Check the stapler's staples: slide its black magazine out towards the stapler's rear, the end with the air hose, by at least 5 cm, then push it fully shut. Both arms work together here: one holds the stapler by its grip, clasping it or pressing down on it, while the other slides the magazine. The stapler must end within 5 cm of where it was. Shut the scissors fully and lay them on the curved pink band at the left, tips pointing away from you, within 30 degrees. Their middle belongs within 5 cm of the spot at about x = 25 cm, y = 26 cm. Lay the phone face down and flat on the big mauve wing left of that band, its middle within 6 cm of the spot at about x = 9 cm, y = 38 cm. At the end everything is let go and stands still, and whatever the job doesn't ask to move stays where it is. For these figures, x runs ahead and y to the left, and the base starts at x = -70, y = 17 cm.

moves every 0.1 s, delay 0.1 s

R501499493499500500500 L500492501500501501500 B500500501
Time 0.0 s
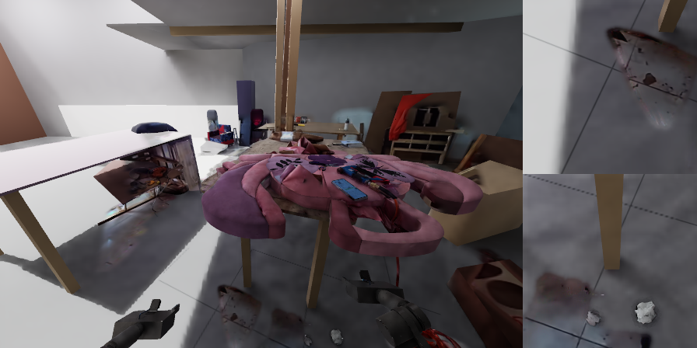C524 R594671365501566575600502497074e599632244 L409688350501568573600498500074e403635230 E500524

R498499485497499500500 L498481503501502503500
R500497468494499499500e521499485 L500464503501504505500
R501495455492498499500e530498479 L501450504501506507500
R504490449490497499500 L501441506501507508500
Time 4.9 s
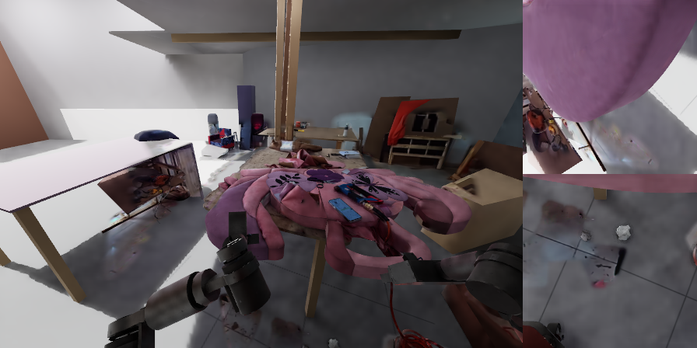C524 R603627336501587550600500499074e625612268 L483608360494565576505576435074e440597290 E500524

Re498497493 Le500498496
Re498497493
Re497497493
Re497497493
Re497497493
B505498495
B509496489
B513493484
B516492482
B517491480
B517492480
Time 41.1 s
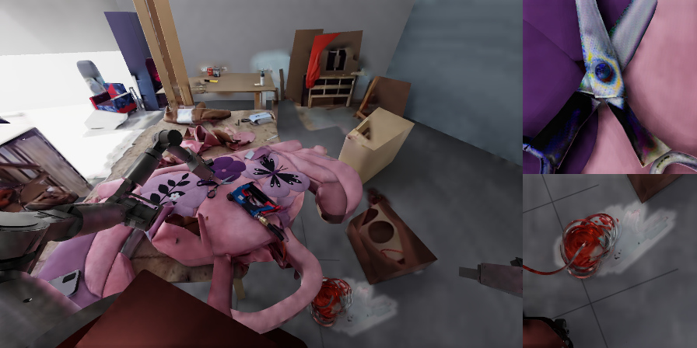C541 R637618286520587546592500461074e631604216 L447645407545585529555499417073e402595324 E523541

L500519501
L500516501
L500514500
L501507500500500500460
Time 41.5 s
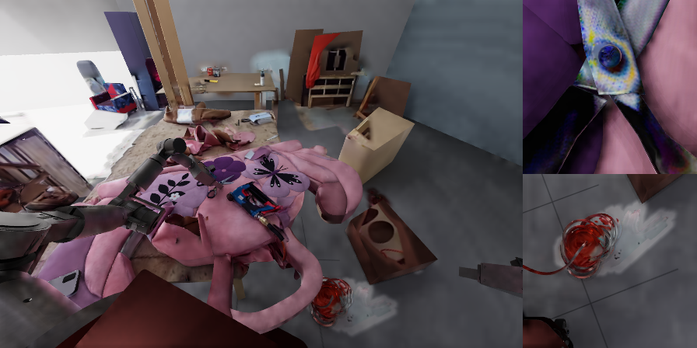C541 R637618286520587546592500461074e631604216 L447652407545585529555499417073e403597323 E523541

L500502500500500500460
L499501501501500500460
L499500500501500500461
L500500499500500500474
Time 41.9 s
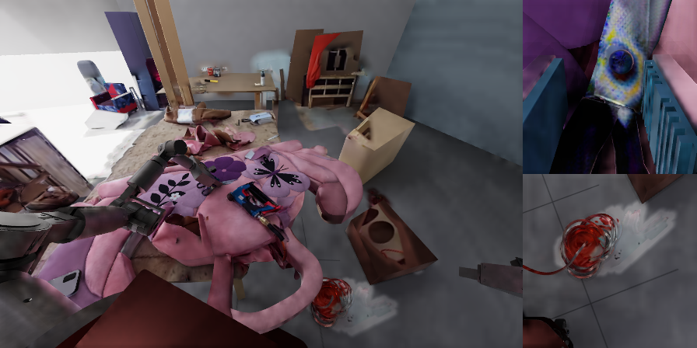C541 R637618286520587546592500461074e631604216 L448652408546584529553501415025e404597323 E523541

L500501499499498500477
L500500500499498500477
L499501500499499500477
hold
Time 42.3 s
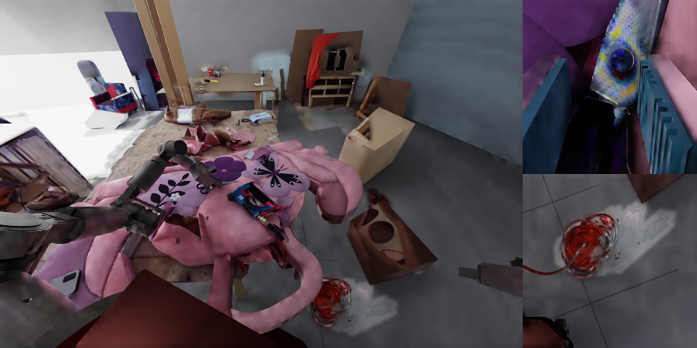C541 R637618286520587546592500461074e631604216 L448652408545584529554500416025e404597323 E523541

hold
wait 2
L499496499
L499492499
L498481499
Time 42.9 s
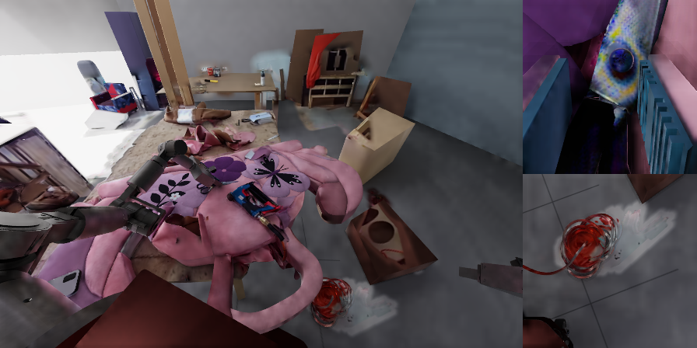C541 R637618286520587546592500461074e631604216 L448652407545585529554500416024e403597323 E523541

L497471499500498500478
L490460496500493500481
L483456490500489500483
L478456489500486500483
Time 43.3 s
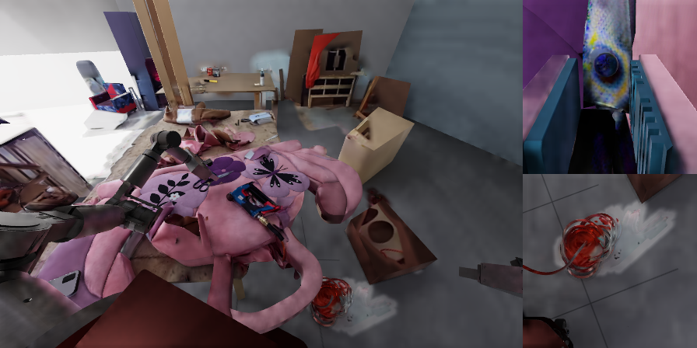C541 R637618286520587546592500461074e631604216 L444636405542584533562499422018e400596323 E523541

L475458487500485501483
L482469491500489501490
L489482494500493500490
L495492497500497500490
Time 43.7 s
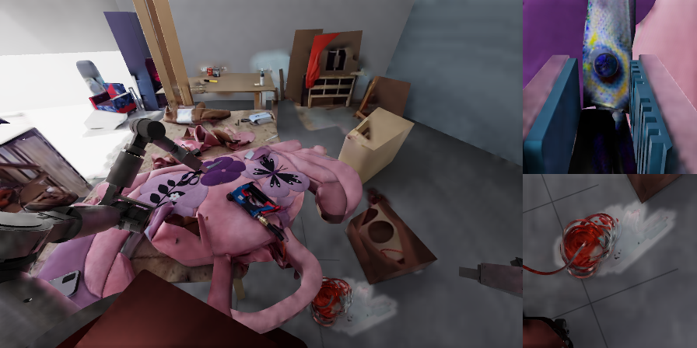C541 R637618286520587546592500461074e631604216 L436623401535585538575499434018e398596322 E523541

L499497499
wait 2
B499499506
B498499511
B496498516
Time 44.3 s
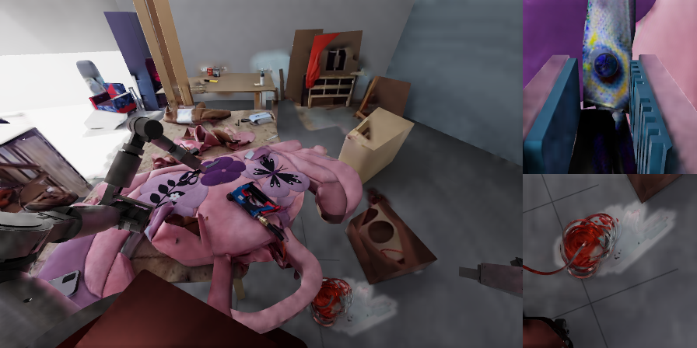C541 R637618286520587546592500461074e632604216 L436622401535585539575499434018e397596321 E523541

B495497518
B494497520
B494497520
B494497519
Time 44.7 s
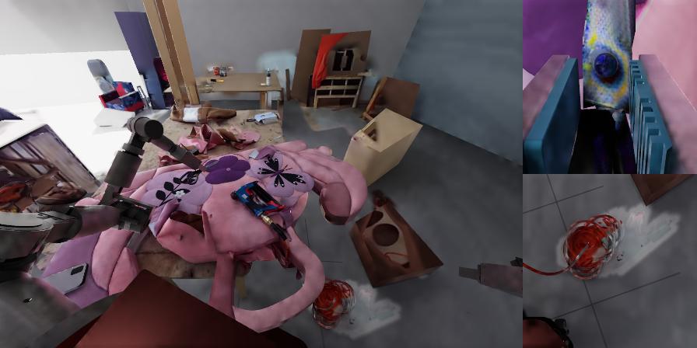C541 R637618286520587546592500461074e631604216 L436622401535585539575499434018e397596322 E523541

B493497519
B493498519
B493498519
B494498519
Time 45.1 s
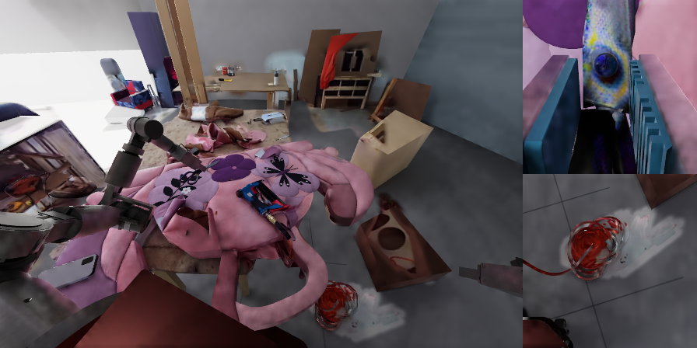C541 R637618286520587546592500460074e631604216 L436622401535585539575499434018e397596322 E523541

B494497519
B493497519
B493497519
B493497520
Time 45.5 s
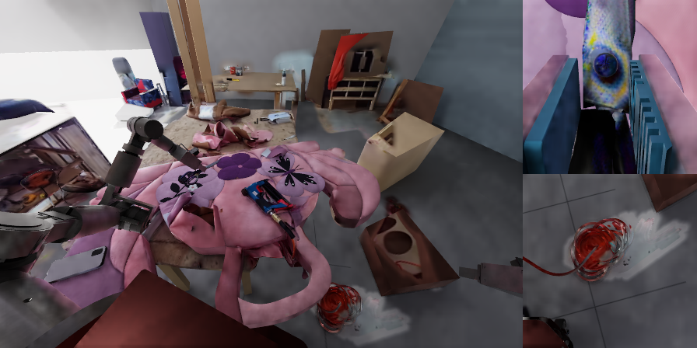C541 R637618286520587546592500460074e631604216 L436622401535585539575499434018e397596322 E523541

B494498519
B494498519
B494498519
B493497519
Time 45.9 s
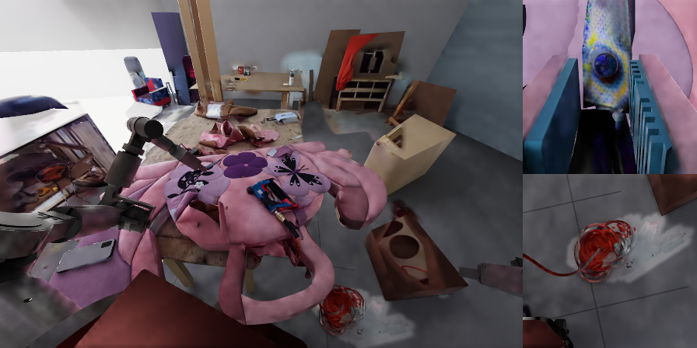C541 R637618286520587546592500460074e631604216 L436622401535585539575499434018e397596322 E523541

B493497520
B493497520
B493498520
B493498519
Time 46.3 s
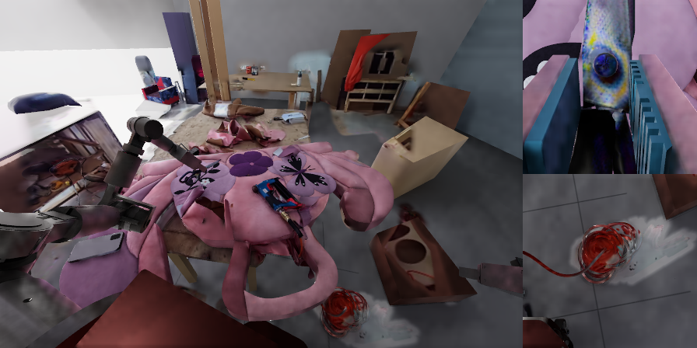C541 R637618286520587546592500460074e631604216 L436622401535585539575499434018e397596322 E523541

B493498519
B494497519
B494497519
B494497519
